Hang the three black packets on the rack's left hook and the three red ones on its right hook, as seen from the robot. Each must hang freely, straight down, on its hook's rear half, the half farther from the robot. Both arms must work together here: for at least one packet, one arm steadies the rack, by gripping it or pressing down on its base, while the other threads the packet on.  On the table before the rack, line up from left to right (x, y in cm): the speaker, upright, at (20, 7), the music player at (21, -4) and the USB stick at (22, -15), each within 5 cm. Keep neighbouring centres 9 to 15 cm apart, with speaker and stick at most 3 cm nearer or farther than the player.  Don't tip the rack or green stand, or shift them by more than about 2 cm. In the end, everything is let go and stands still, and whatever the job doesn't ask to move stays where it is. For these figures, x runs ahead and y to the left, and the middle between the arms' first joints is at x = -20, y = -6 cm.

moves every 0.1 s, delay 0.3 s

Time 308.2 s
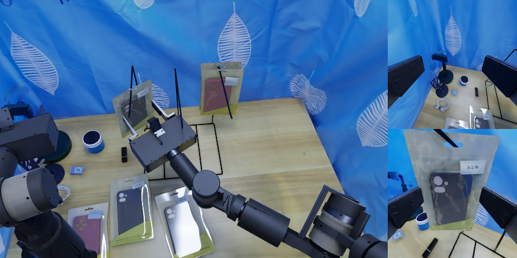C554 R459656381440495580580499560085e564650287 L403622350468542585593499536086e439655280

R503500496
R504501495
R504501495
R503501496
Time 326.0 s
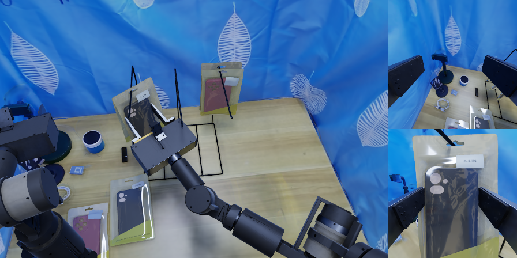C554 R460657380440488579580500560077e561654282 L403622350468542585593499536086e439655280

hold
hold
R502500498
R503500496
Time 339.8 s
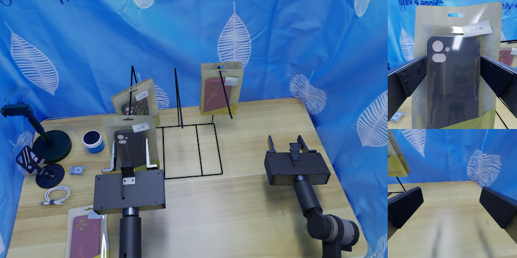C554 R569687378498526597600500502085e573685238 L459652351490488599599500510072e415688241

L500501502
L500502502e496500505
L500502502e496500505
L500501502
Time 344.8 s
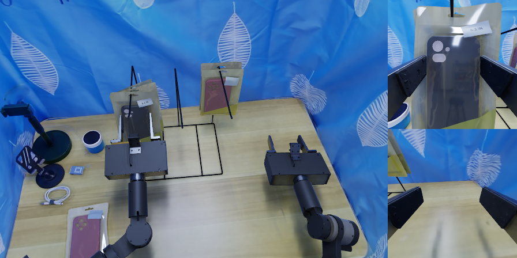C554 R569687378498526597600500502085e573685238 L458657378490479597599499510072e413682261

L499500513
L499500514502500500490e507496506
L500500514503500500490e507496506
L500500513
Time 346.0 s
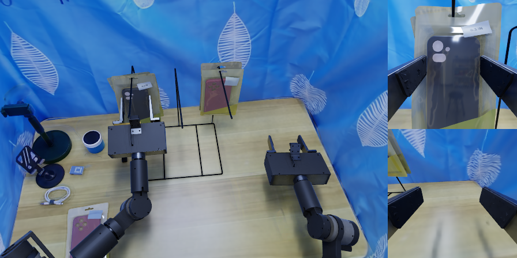C554 R569687378498526597600500502085e573685238 L456658394490471595599499510072e416675272

L501501491
L501501494
L500500497501500500515
L500500499501500501515
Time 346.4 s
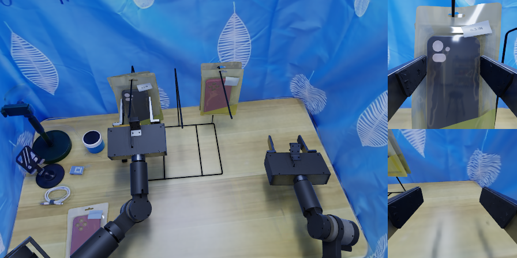C554 R569687378498526597600500502085e573685238 L456657392490471595600499510072e417676270

L500500500500500500506
hold
hold
hold
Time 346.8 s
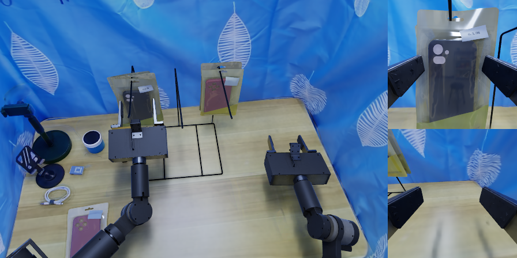C554 R569687378498526597600500502085e573685238 L457657391491470595600499509086e417677269

L500500497
L500500494
L500500494
L500501495
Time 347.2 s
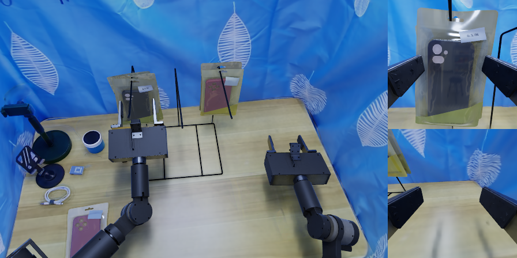C554 R569687378498526597600500502085e573685238 L457657390491470595600499509086e417677269

L500501495
L500500496
L500500497
L500497493
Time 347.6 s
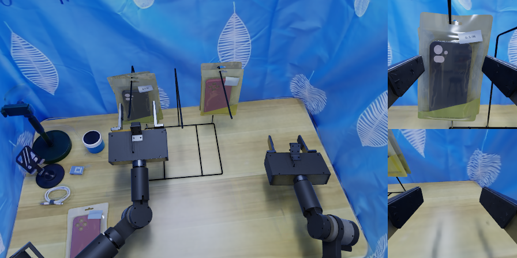C554 R569687378498526597600500502085e573685238 L458657388491471595600499509086e416678267

L501494489
L501495491
L500498497
hold
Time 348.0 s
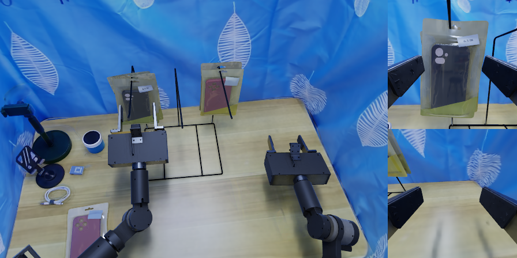C554 R569687378498526597600500502085e573685238 L458656385491470595600500509086e416679266

hold
hold
L498500499e500500499
L493496498500497499500e501501498
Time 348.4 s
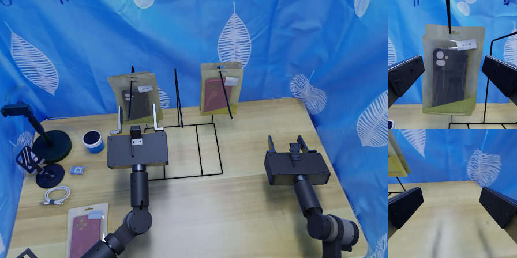C554 R569687378498526597600500502085e573685238 L458655384491470595600499509086e415680264

L487493496499494498500e504500498
L481490494498492496500e504501496
L474490492498490495500e506501495
L468491489496488494500e506502493
L463494486493486494500e508502492
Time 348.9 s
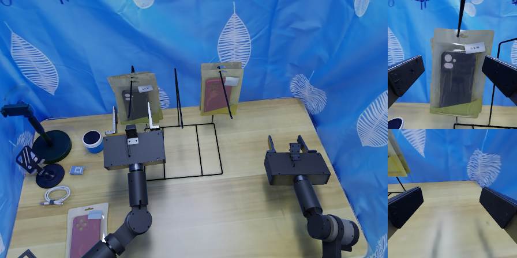C554 R569687378498526597600500502085e573685238 L453653383484471595599498516086e416680264

L459500484491486493500e509502491
L456507481488485492500e509502491
L455514478485485492500e510501491
L457521474482487491500e510501490
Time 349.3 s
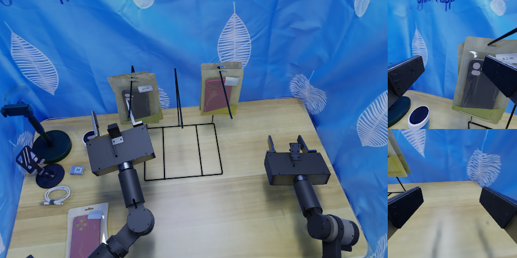C554 R569687378498526597600500502085e573685238 L439650377465480592594492534086e419681261

L460529470479488490500e511501489
L465535467477490490500e512500489
L472539464475494490500e511500489
L480542462474497489500e510500489
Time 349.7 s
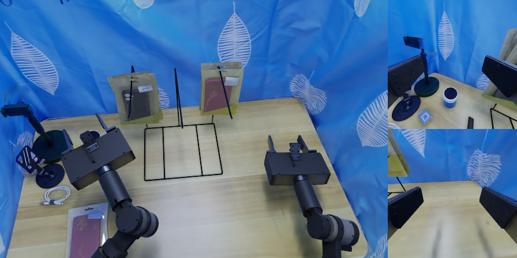C554 R569687378498526597600500502085e573685238 L420656367445507583583493555086e423681257

L488542460474500489500e510499489
L495540458475504489500e510499488
L501538457476507489500e509499488
L507534458478509488500e509499490
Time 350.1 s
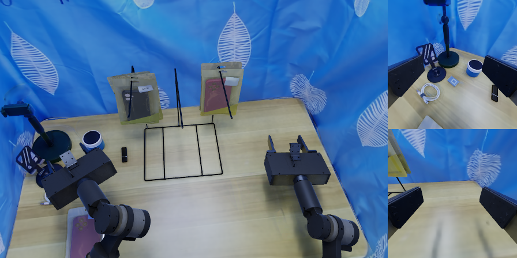C554 R569687378498526597600500502085e573685238 L409673351443545569578503563086e428681253

L511528460481511488500e509498491
L513523461483512489500e508498491
L515519464485512490500e507498492
L516515468488512491500e506498493
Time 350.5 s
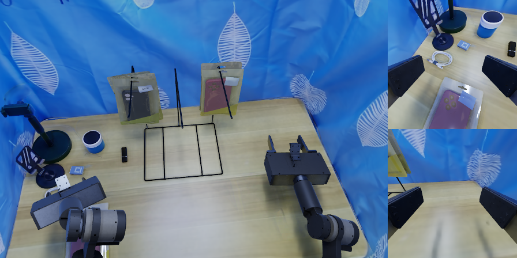C554 R569687378498526597600500502085e573685238 L410688333460574554586510550086e432680249

L515511472491512492500e505499493
L512508476493511493500e505499494
L510505480494509495500e504498496
L508503486496506496500e503499498
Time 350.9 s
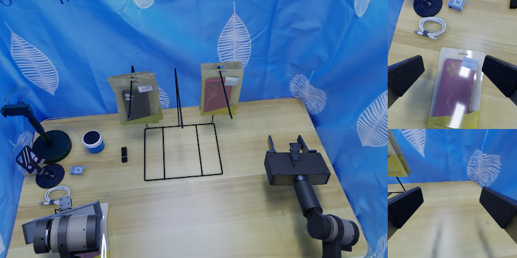C554 R569687378498526597600500502085e573685238 L417696319481588543595506532086e435680246

L504502493498503498500e502500498
L501501497e501500499
hold
hold
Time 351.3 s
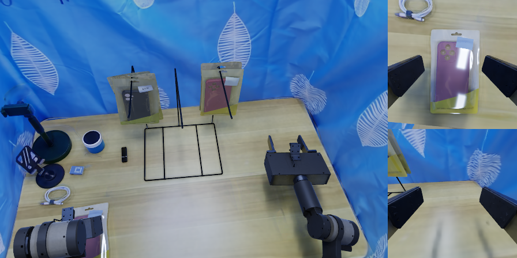C554 R569687378498526597600500502085e573685238 L421698311492592538598501520086e437679244

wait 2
L500506501500501500500
L500512502
L500514501500502499500
L499514501
L499514502500502500500
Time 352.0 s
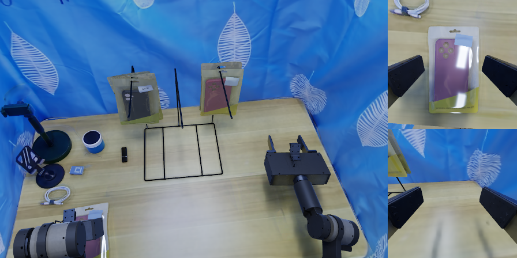C554 R569687378498526597600500502085e573685238 L421699311493592537598500519086e437680242

L500509501
L500509500
L500512500
L500514499
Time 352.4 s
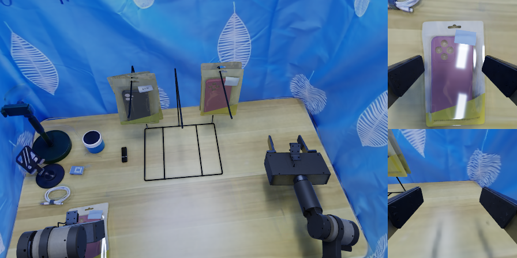C554 R569687378498526597600500502085e573685238 L421705312494592538599500516086e435681238

L500511499e504499490
L500507500e506498493
L500505500
L500503500500500500493
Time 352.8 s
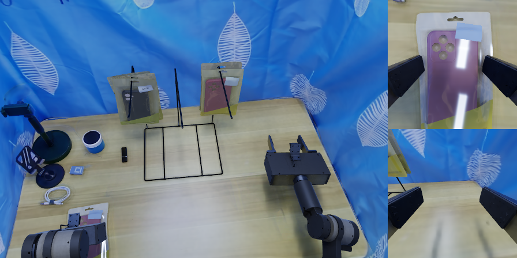C554 R569687378498526597600500502085e573685238 L421709312494592538599500516086e434682234

L500501500500500500493
L500500500500500500486
L500500500500500500486
L500500500500500500486
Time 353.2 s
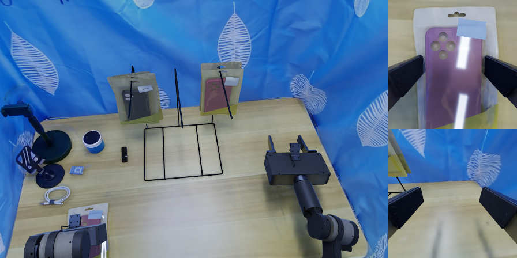C554 R569687378498526597600500502085e573685238 L421711312494592538599500516082e435682232

L500500500500500500493
L500500500500500500493
L500494500500500500493
L500488500
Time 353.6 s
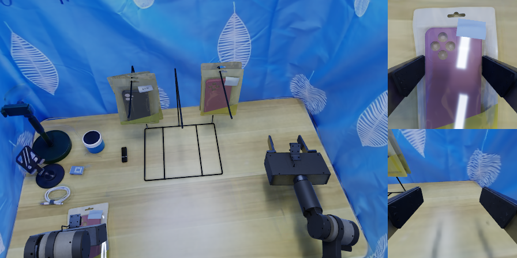C554 R569687378498526597600500502085e573685238 L421711312494592538599500516077e435682233

L500485500
L500485500
L500486501
L500486501
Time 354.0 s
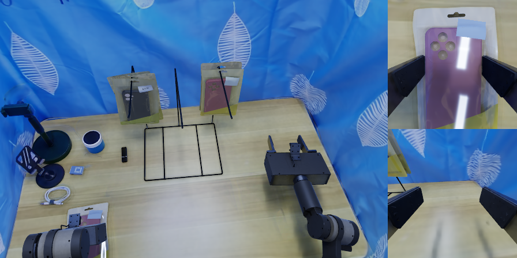C554 R569687378498526597600500502085e573685238 L421709311494593537599500516077e436681235

L500485501
L500488500
L499494500
hold
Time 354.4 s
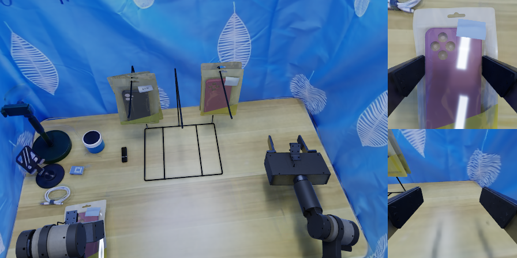C554 R569687378498526597600500502085e573685238 L421703312494593537599500516077e437680239

hold
hold
L501499504501500501490e500500500
L503496512504499502490e500500500
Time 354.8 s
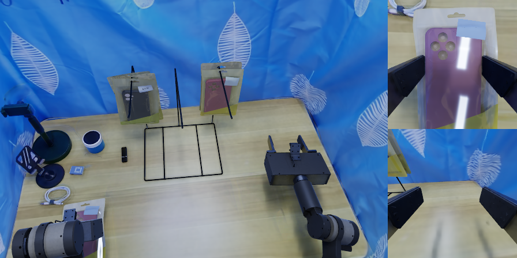C554 R569687378498526597600500502085e573685238 L421701311494593537599500516077e437679242

L506491523508498503490e499501500
L511487533512498505490e498502500
L518481541516499506490e497503500
L526476545519500506490e496503500
L536471546522501505490e496503500
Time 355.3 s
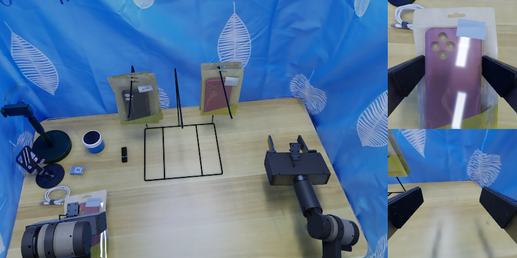C554 R569687378498526597600500502085e573685238 L423698318490589545598502518077e437680242

L547468545524504503490e495504501
L558466541525507501490e494504501
L567465532525510500490e494504502
L575467522524512499490e494504502
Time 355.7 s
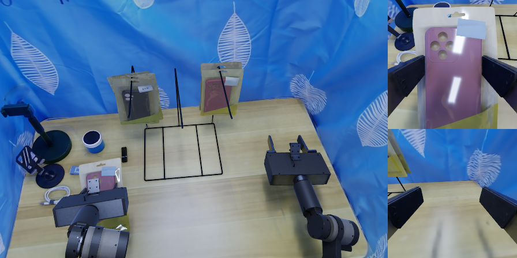C554 R569687378498526597600500502085e573685238 L436687338484571569598504519077e436681241

L580473512522515498490e494503503
L581479501519517497490e493503503
L576486492515517497490e494503503
L568492486512516497490e495502502
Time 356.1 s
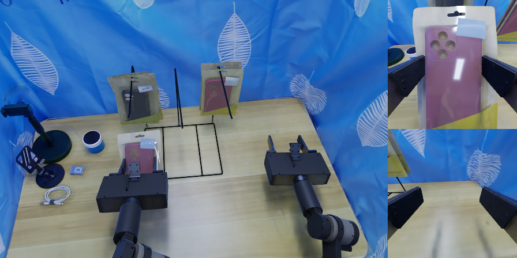C554 R569687378498526597600500502085e573685238 L466673351497541591600498504077e433683242

L556497484509514498490e495502502
L541500486506511499490e496502502
L524501491504507499490e497501501
L509500496e499501500
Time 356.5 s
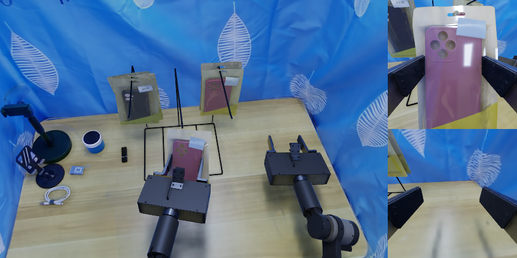C554 R569687378498526597600500502085e573685238 L497668347521521595598495480077e430684242

hold
hold
hold
hold
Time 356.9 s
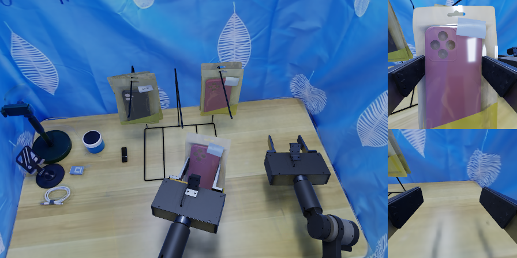C554 R569687378498526597600500502085e573685238 L505668345529516594596495471077e430684243

L514481505506501499490e508496506
L543447509517506497490e522488517
L551439504519508498490e524486518
L526468499510504500490e512492509
L505493500
hold
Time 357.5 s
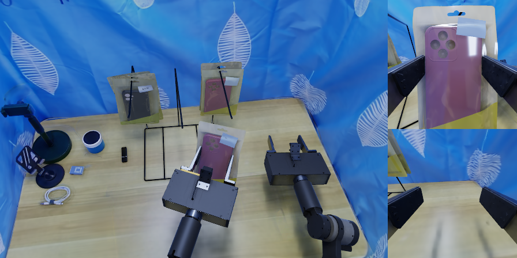C554 R569687378498526597600500502085e573685238 L516655347534501594594498466077e433682246

hold
hold
L500502502
L499503504
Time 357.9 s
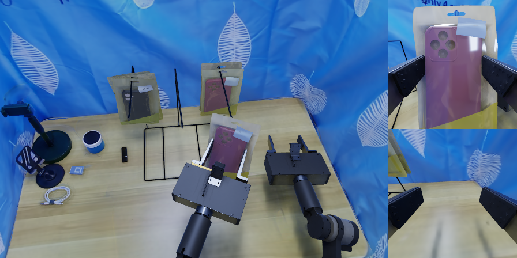C554 R569687378498526597600500502085e573685238 L520650347537496593593500463077e436680249

L499503505
L499503505
L499503504
L499502504
L499502503
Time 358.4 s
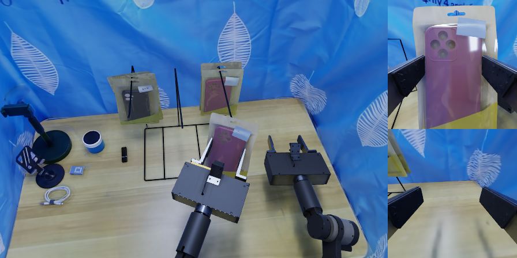C554 R569687378498526597600500502085e573685238 L520651348536496593593500464077e436680249

L500502503
L500501503
L500501502
L500501502
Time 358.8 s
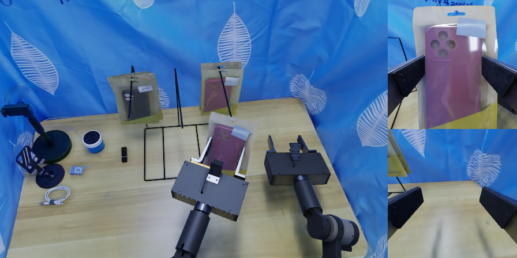C554 R569687378498526597600500502085e573685238 L520652350536496593593500464077e435680250

L499501502
L499501502
L500502502
L500501502
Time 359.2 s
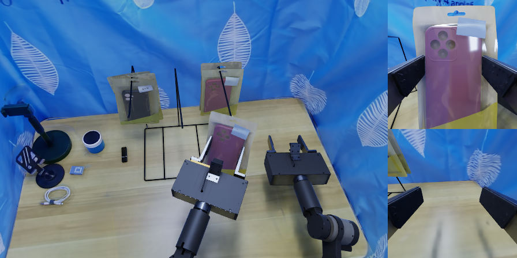C554 R569687378498526597600500502085e573685238 L520652350536496593593500463077e435680251

L500501502
L500501502
L499501502
L499501502
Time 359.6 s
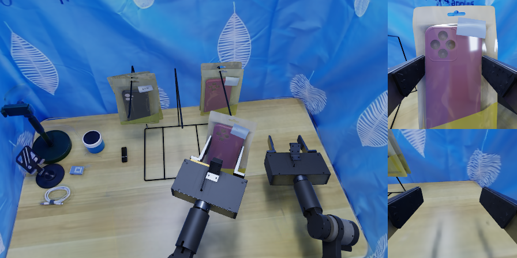C554 R569687378498526597600500502085e573685238 L519653351536496593593500463077e435680251

L500501502
hold
hold
hold
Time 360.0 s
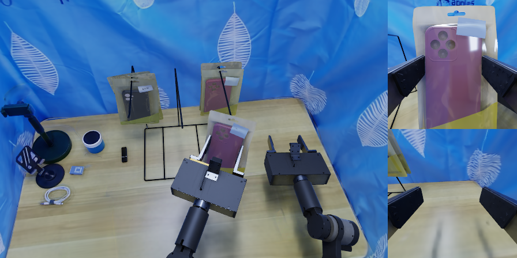C554 R569687378498526597600500502085e573685238 L519654352537496593593500463077e434680252

hold
L500501502
L499502505
L499502505
L499502503
L500502502
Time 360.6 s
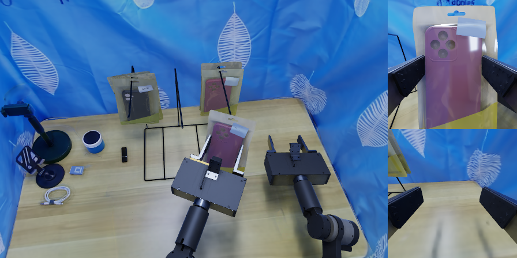C554 R569687378498526597600500502085e573685238 L519654353537496593593500463077e434680252

L500502503
L500502503
L500501502
L500501502
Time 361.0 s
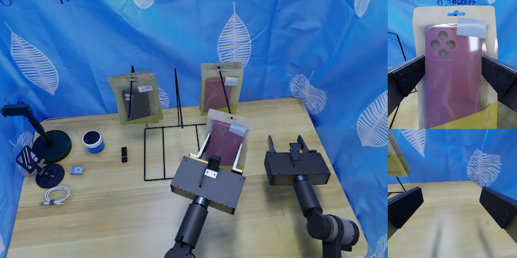C554 R569687378498526597600500502085e573685238 L519655354536496593593500464077e434679253

L500501502
L500501502
L500501502
L500501502
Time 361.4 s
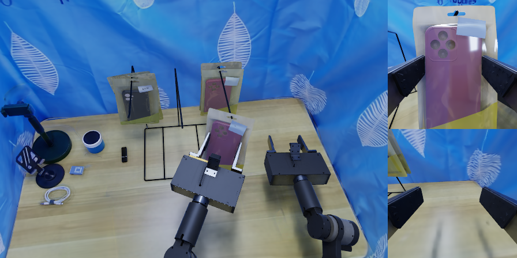C554 R569687378498526597600500502085e573685238 L519655355536496593593500464077e434679254

L500501502
L500501503
L500501503
L500501502
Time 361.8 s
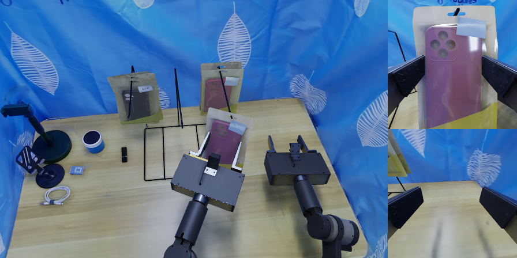C554 R569687378498526597600500502085e573685238 L519656356536496593593500464077e434679254

L500501502
L500501502
hold
hold
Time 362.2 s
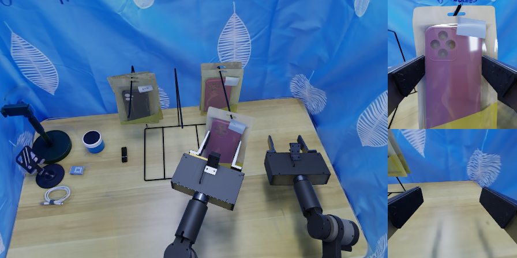C554 R569687378498526597600500502085e573685238 L519656357536496593593500464077e434679255

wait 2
L501502504
L502505508
L501503511501500500490
L500501513
